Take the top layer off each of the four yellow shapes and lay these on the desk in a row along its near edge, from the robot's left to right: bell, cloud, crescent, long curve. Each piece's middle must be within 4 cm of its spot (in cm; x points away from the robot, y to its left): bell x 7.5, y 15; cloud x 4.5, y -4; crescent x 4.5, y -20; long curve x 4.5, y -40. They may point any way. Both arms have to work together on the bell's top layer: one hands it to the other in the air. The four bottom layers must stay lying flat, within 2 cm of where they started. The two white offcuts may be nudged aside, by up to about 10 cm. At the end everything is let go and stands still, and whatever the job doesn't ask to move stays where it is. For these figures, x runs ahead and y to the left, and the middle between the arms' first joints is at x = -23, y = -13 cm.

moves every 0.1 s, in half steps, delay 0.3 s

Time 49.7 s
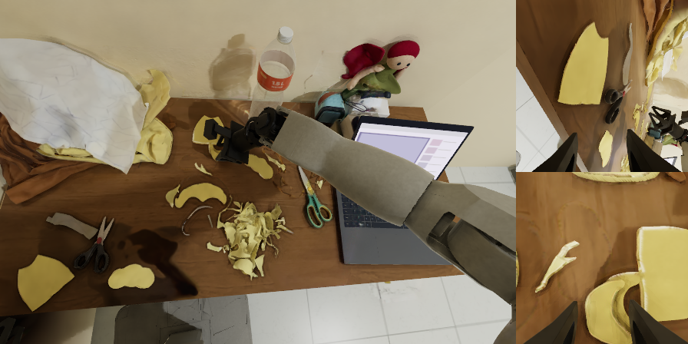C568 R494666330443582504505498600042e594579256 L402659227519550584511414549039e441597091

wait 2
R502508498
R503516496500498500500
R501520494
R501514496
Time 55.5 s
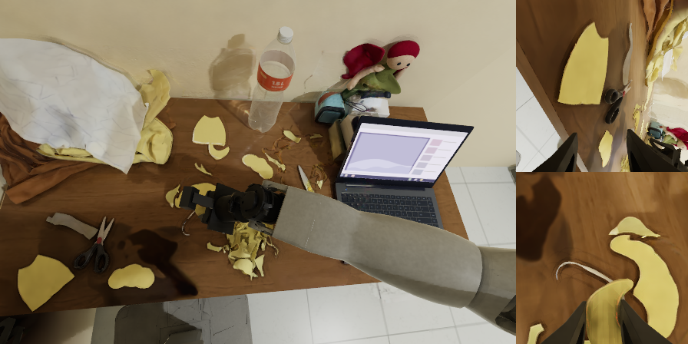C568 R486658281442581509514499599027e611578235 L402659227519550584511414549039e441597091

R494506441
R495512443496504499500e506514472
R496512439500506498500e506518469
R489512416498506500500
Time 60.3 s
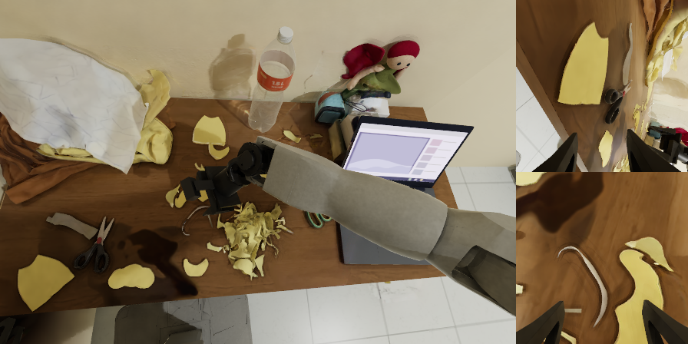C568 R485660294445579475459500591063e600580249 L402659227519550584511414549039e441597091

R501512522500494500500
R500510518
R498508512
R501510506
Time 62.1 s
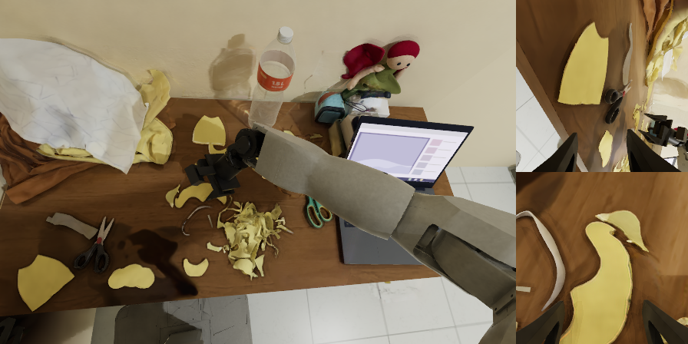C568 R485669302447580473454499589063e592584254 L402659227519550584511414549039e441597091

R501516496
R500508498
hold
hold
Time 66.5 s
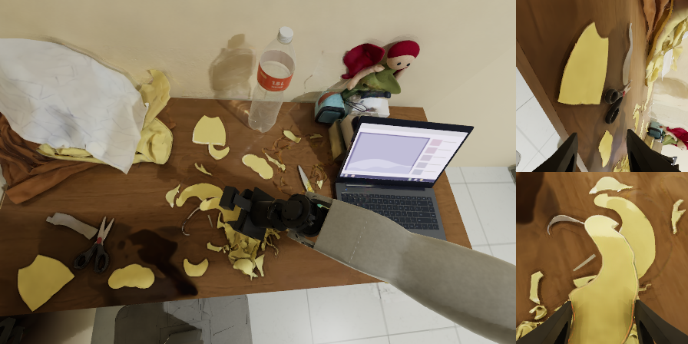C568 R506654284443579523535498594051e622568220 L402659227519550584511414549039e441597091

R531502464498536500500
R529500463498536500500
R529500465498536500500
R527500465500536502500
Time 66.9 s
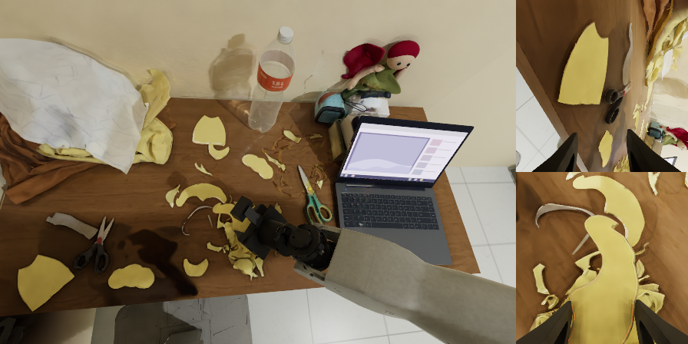C568 R513656277452580536559500580051e626564213 L402659227519550584511414549039e441597091

R529502465500536500500
R529502463498536500500
R527504461498538502500
R527504465498540502500
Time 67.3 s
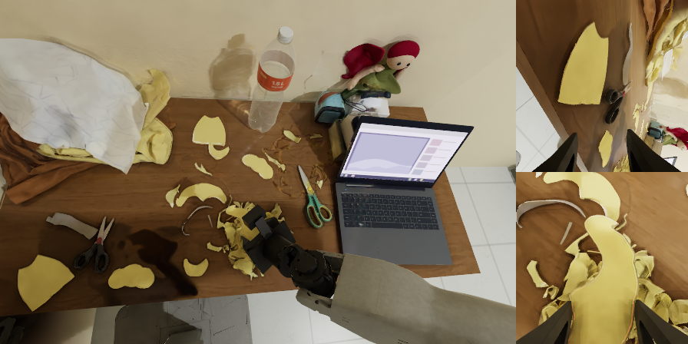C568 R518655273463580548579499562051e627562209 L402659227519550584511414549039e441597091

R527506463498538500500
R527504465498536500500
R525506465498536502500
R525508465500536502500
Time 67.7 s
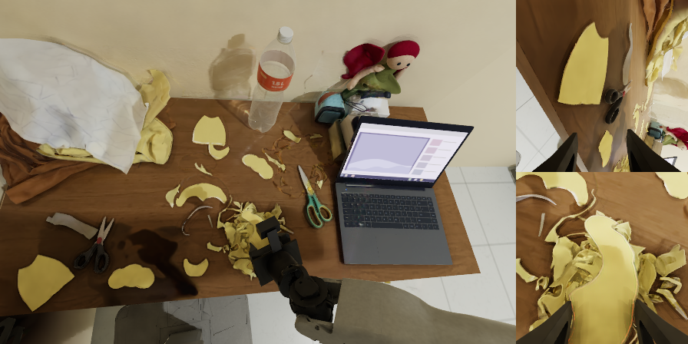C568 R525655267478580556593499537051e628561207 L402659227519550584511414549039e441597091

R525510465500536500500
R523510463498538502500
R523512467497532510500e502516456
R518512474497520508500e502516452
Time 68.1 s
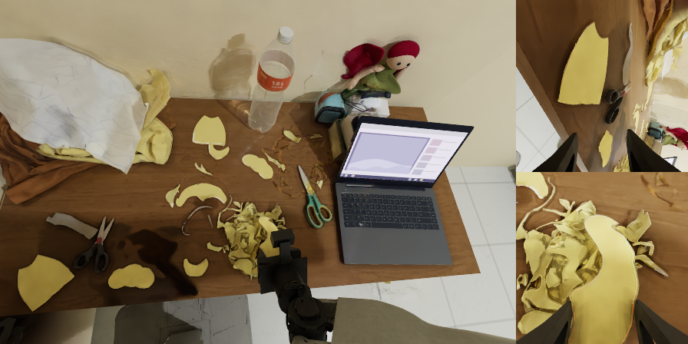C568 R531656262494580560599499512051e628563205 L402659227519550584511414549039e441597091

R514514474496514503500e502514458
R512514473496510503500e500510466
R509512477496508501500e501508474
R507510479496506501500
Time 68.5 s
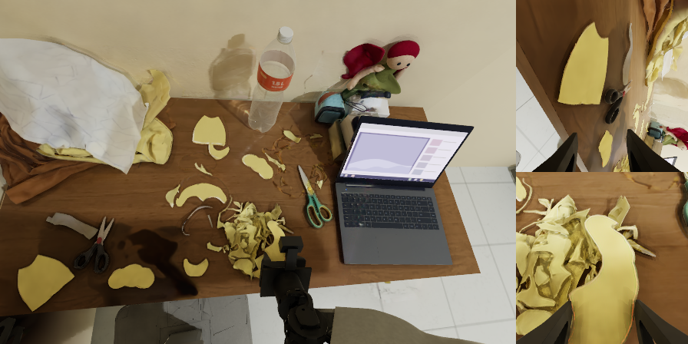C568 R533657260497580561600503501051e628565201 L402659227519550584511414549039e441597091

R505510480
R501504490
hold
hold
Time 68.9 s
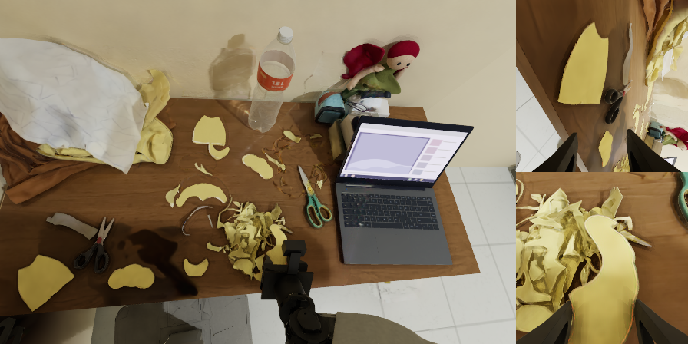C568 R534658257498581559600504498051e628566198 L402659227519550584511414549039e441597091

R507504493500504498500
R512512485500510498500
R520524470498512502500
R514524468498510500500e491536418
R509516481497506494500e475566366
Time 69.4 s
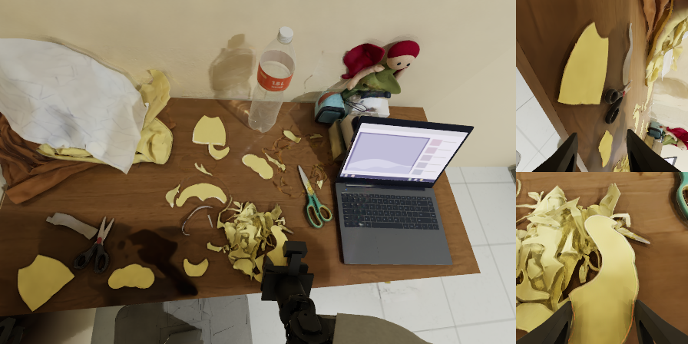C568 R535658258499580560600504496051e628566197 L402659227519550584511414549039e441597091

R508514483499510492500e432618265
R521532466497518492500e410632232
R536546454495526489500e389636207
R549546452496528487500e392618219
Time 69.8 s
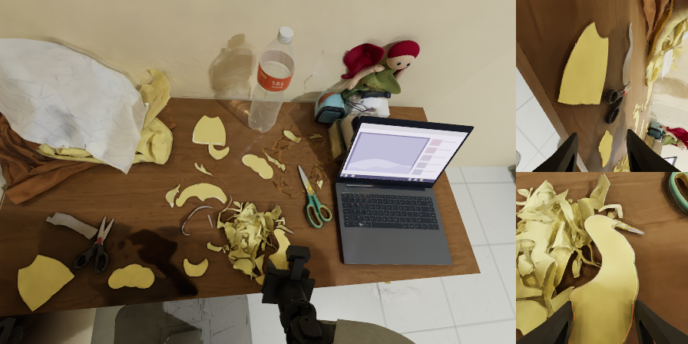C568 R534659257500579561600506493051e627570190 L402659227519550584511414549039e441597091

R560552455496532485500e377616220
R569556455494534485500e368608230
R571556453492532485500e373590253
R571558453492530485500e382574281
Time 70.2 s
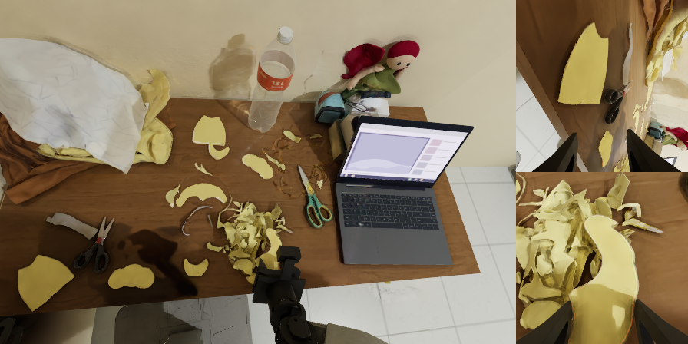C568 R530661256499579562599507491051e621581177 L402659227519550584511414549039e441597091

R568556459492526487500e392558312
R560554461491520489500e402546342
R547548466493516491500e414536372
R532542470495510493500e428528402
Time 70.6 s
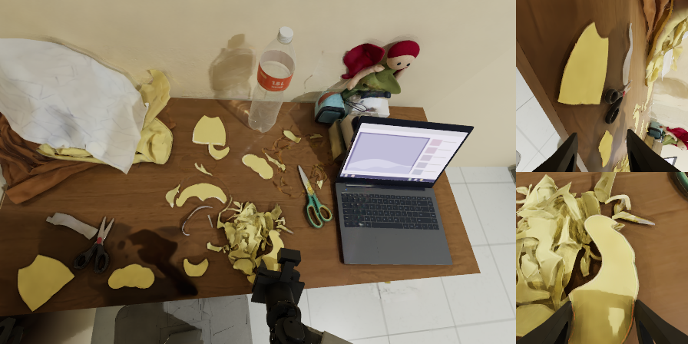C568 R534665255508579561598504482051e610591156 L402659227519550584511414549039e441597091

R517536476494506497500e445522430
R505524480494504499500
R499512490
R501506496
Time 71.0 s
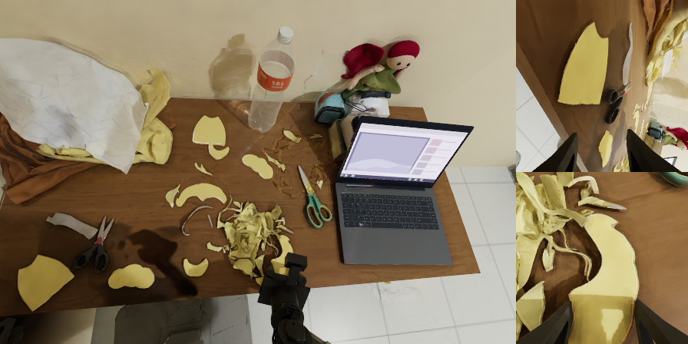C568 R539670252514579559597500477050e601595143 L402659227519550584511414549039e441597091

R502504498
R503504496
R503504496
R502504498
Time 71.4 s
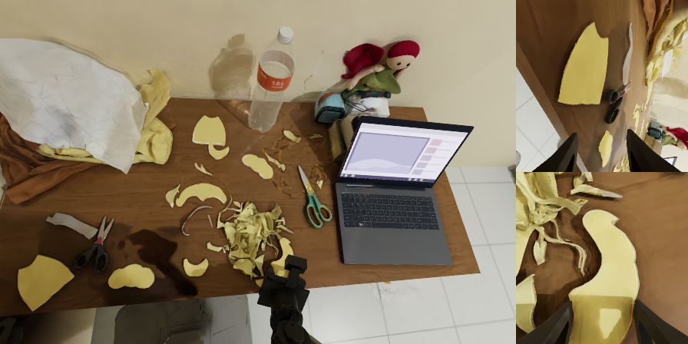C568 R539671252514580559597500476050e599597140 L402659227519550584511414549039e441597091

R500504498
hold
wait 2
R500500500500500500514
R500500500500500500513
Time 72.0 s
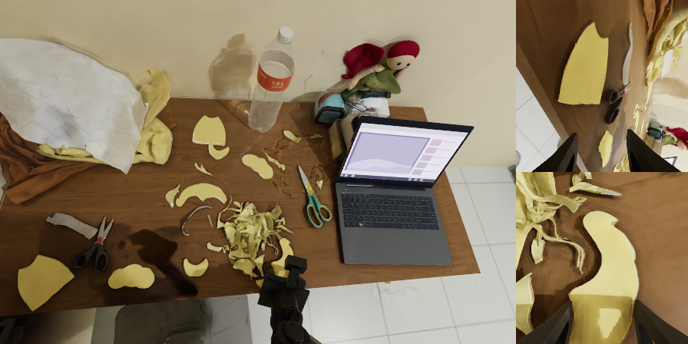C568 R539671251514580558597500477050e599597140 L402659227519550584511414549039e441597091

R500498500502500500509
hold
hold
hold
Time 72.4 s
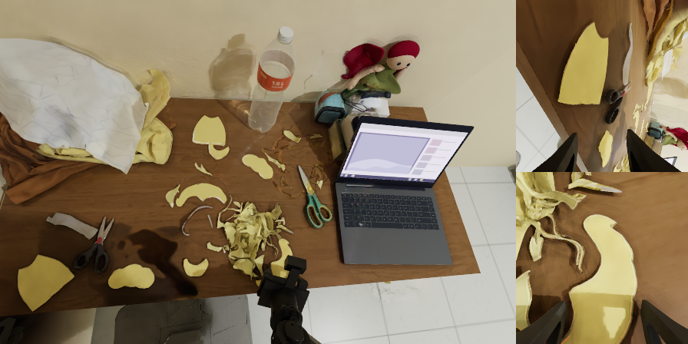C568 R539672251514580558597500477061e599597140 L402659227519550584511414549039e441597091

R500482502
R500468502
R499444496e481492461
R501428490e471490446
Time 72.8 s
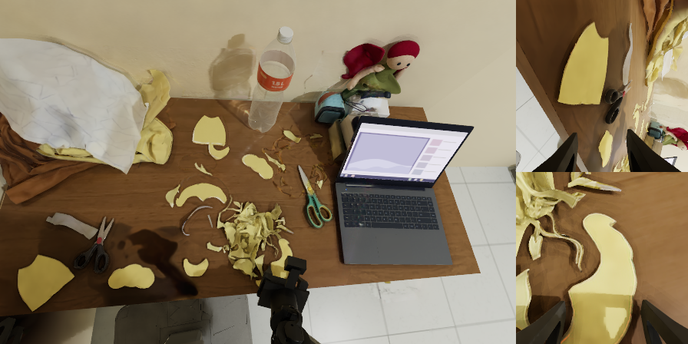C568 R539672251514580558597500477061e598596139 L402659227519550584511414549039e441597091

R497420463497492504529
R493422445496480503529
R503450460498484500517e527436467
R501476478498490500500e503470476
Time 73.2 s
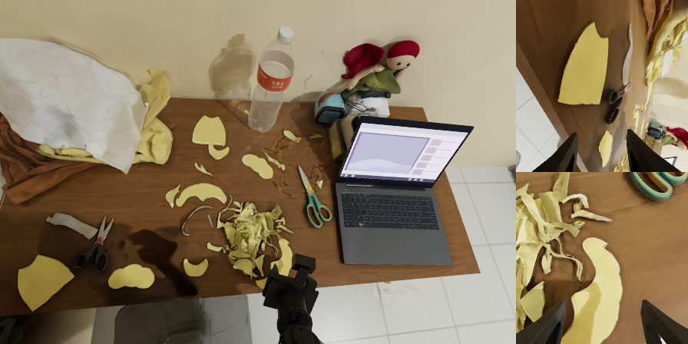C568 R539658250513579559598500478073e598592134 L402659227519550584511414549039e441597091

R495496489
Re493504493
Re491504493
Re489506491
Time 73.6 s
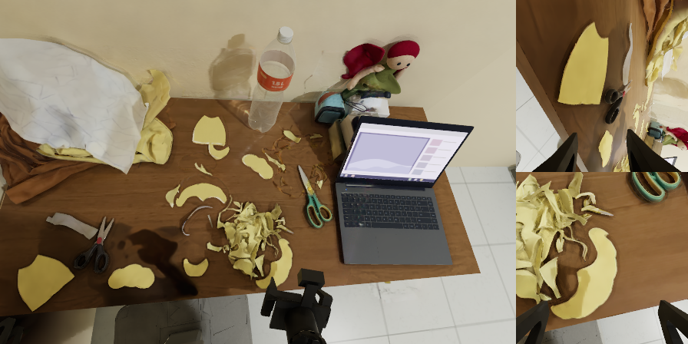C568 R540652244509580559599500485089e601584130 L402659227519550584511414549039e441597091

Re489506491
Re489506491
Re489506491
Re489506491
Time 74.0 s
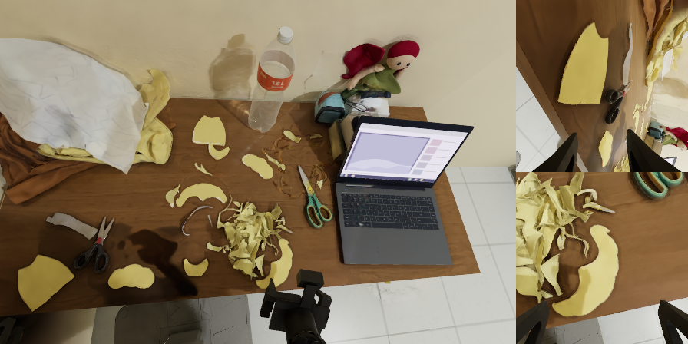C568 R540652244509580559599500485089e601584130 L402659227519550584511414549039e441597091

Re489506491
Re489506491
Re489506491
Re489506491
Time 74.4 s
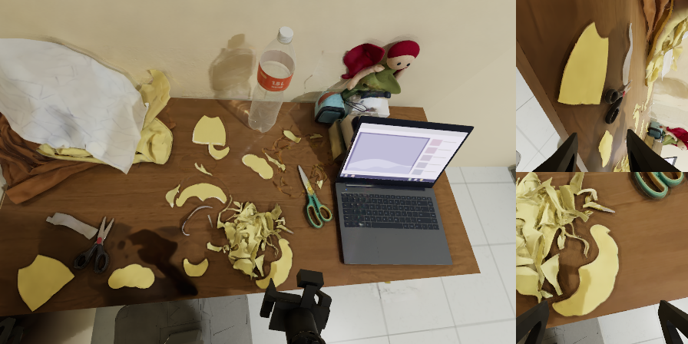C568 R540652244509580559599500485089e601584130 L402659227519550584511414549039e441597091

Re489506491
Re489506491
Re489506491
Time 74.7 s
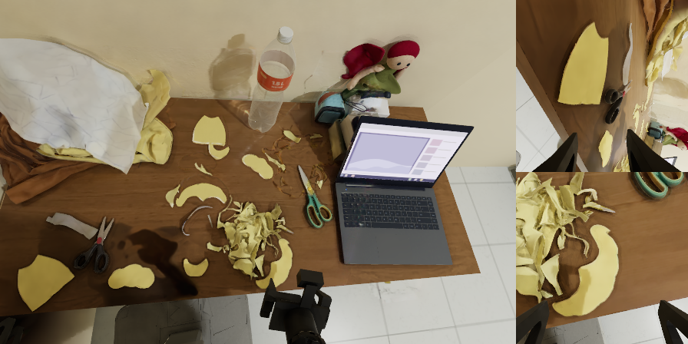C568 R540652244509580559599500485089e601584130 L402659227519550584511414549039e441597091

done
